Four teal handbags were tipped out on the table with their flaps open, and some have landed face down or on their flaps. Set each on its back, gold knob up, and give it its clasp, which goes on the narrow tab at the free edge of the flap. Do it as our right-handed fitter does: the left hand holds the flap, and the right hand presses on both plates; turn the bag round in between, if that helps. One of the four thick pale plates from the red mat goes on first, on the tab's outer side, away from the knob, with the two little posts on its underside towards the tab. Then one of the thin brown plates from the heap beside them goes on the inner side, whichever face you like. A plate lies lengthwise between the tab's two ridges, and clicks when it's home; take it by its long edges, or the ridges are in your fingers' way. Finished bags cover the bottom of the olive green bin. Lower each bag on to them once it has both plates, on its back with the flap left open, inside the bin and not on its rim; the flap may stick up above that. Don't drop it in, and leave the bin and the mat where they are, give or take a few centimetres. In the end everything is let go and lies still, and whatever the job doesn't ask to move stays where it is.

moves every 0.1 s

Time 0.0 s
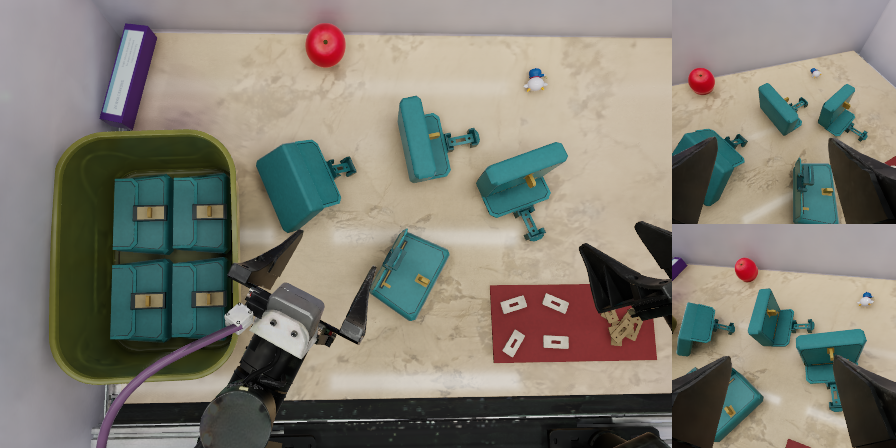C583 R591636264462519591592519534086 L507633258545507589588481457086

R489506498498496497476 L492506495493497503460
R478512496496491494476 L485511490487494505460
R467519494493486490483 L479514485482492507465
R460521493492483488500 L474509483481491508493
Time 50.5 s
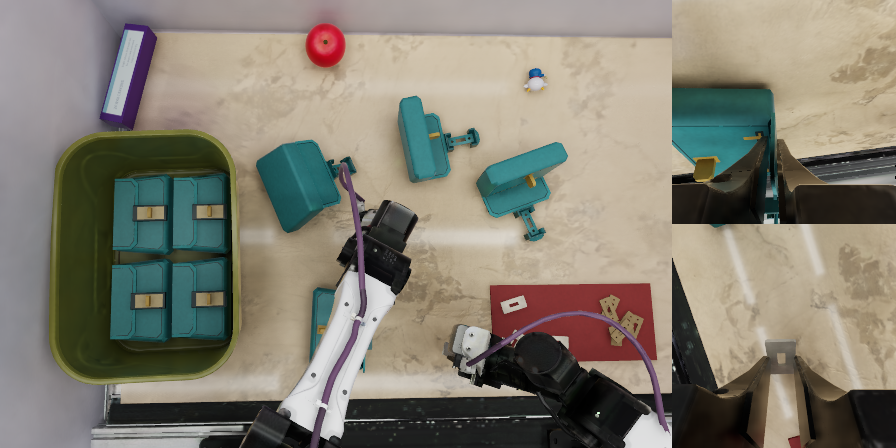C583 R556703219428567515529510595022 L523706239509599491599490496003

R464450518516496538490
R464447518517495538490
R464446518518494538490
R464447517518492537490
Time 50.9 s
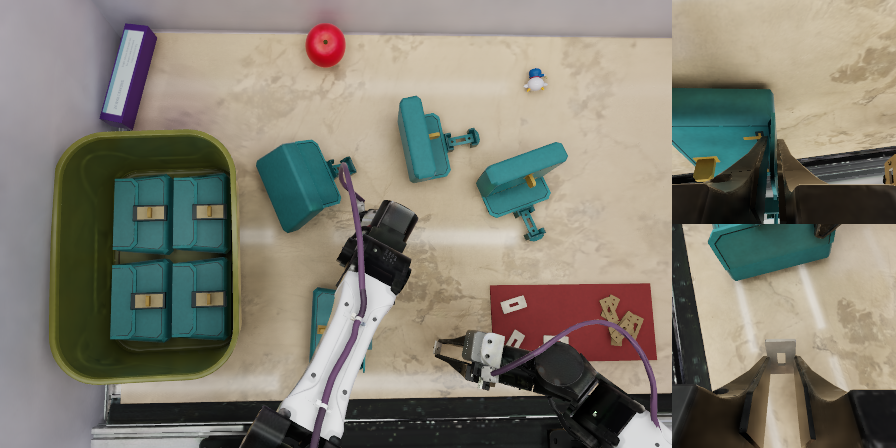C583 R551699221414547517525510596022 L523706239509599491599490496003

R458452515517490533490
R455453515516489529490
R455453513515490526490
R462452512514492522490
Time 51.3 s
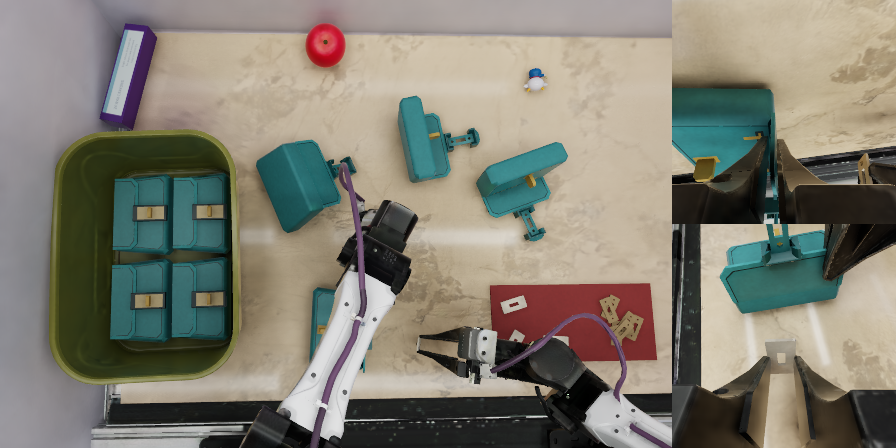C583 R542699222405529512515509598022 L523706239509599491599490496003

R464451512513493519490
R467455511512494516490
R469462510510495513490
R472468508508496510490
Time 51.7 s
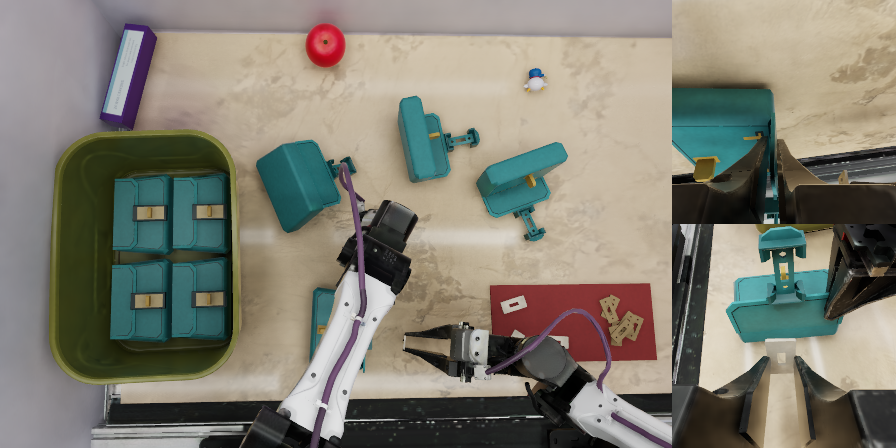C583 R536695224403521509510506599022 L523706239509599491599490496003

R475470507507497509490
R476470508507497509490
R477472508507497509490
R478473509506497508490
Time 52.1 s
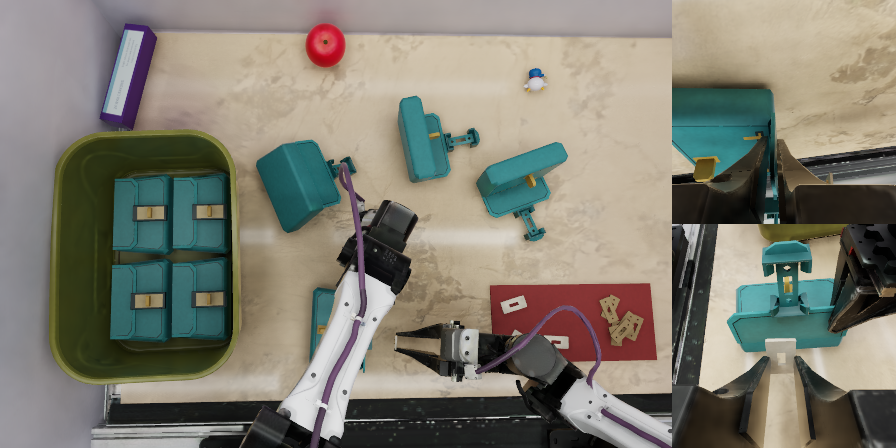C583 R533695224402521507508505600022 L523706239509599491599490496003

R480472508507498509490
R482471507507498509490
R485472507506498508490
R486472507506499508490
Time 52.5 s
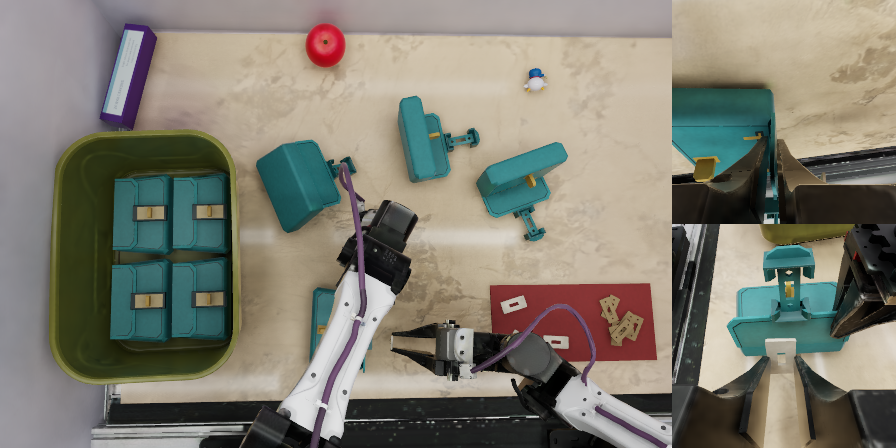C583 R531695224402520506507505600022 L523706239509599491599490496003

R486471508506499508490
R487472507506499508490
R488474507506499508490
R493482503504499506490
